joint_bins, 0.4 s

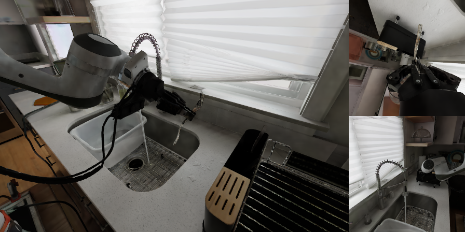R joints -16 -16 0 -135 -78 130 92, 508 -289 259, 25 -85 -46, 88 39 -25, 9. Camera 207 -498 479, 64 57 -52, 66 -76 -2

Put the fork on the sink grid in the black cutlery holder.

118 152 127 157 90 101 172 0
